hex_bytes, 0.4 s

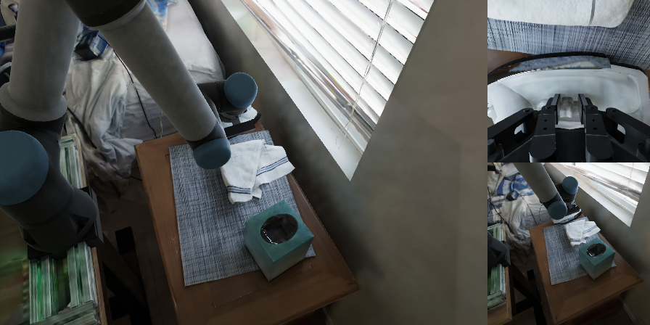R -68 714 719, -22 83 51, -92 0 -39, 23. Camera 788, 0 79 61, 100 0 0

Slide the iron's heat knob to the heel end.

8128E081B800800800B9C
